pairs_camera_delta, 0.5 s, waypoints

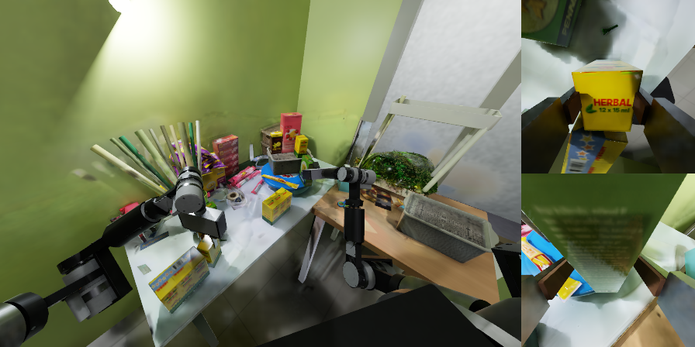R 258 -4 885, -14 -2 99, 99 -10 14, 66. L -185 250 601, 0 82 57, 95 18 -25, 42. Base. Head -14 34. Camera 643, 0 -82 -57

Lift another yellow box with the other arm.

R: position x=+1 y=-2 z=-10 rotation rx=-0.1 ry=+0.1 rz=+0.1 grip=-1 | L: position x=+1 y=-8 z=-4 rotation rx=+0.6 ry=-0.7 rz=+0.2 grip=-5 | base forward=+0 left=+0 turn_left=+0.0 | head pan=+0.0 tilt=-0.1
